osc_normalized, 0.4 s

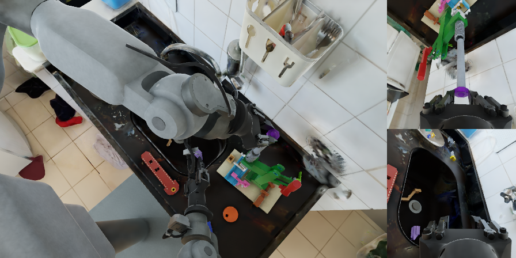R 406 -48 317, 59 65 -48, 67 -7 74, 43. L 543 -157 571, 55 -44 -70, 63 78 0, 27. Camera 293 -157 1080, 23 25 -94, 73 -68 0

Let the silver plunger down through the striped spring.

[0.000, 0.000, 0.000, 0.000, 0.000, 0.000, 0.01, 0.003, -0.004, -0.057, 0.000, 0.000, 0.000, 1.00]
